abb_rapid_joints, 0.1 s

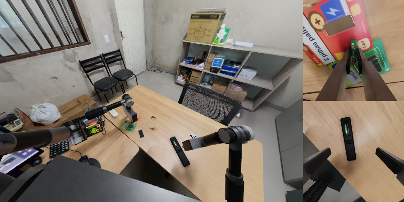R joints 118 -97 -107 -115 6 126 -4, 438 -144 174, 27 14 -95, 44 -90 -1, 82. L joints -123 -70 142 -85 -37 92 -10, 613 325 16, 0 0 -100, -59 -81 0, 9. Torso joints 551. Base. Head 14 43. Camera 139 20 766, 71 18 -68, 24 -97 0
T_ROB_R: MoveAbsJ [117.6,-97.1,-106.6,-114.8,5.5,125.7,-4.1], vmax, fine, tool0;
T_ROB_R: g_MoveTo 82.0;
T_ROB_L: MoveAbsJ [-122.7,-70.4,141.9,-85.2,-36.8,92.4,-9.6], vmax, fine, tool0;
T_ROB_L: g_MoveTo 9.4;
Set_torso [551.2];
Set_base [0.0,0.0,0.0];
Set_head [14.4,42.9];

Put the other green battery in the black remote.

T_ROB_L: MoveAbsJ [-122.7,-70.4,141.9,-85.6,-36.9,92.8,-9.7], vmax, fine, tool0;
T_ROB_L: g_MoveTo 7.5;
